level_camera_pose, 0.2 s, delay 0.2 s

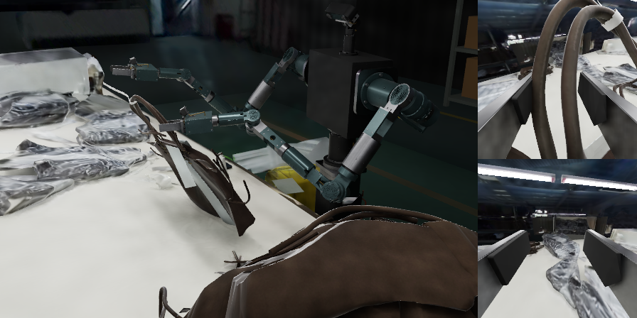R -482 383 2063, -93 -13 -33, -34 -1 94, 60. L -236 478 1612, -99 10 -5, -4 12 99, 45. Camera 894, 0 34 94, 100 0 0
R379596766407487467466499594060 L441619653401510495496512599045

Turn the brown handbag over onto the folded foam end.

R379596766407487467466499594059 L438623650401514495496508600002
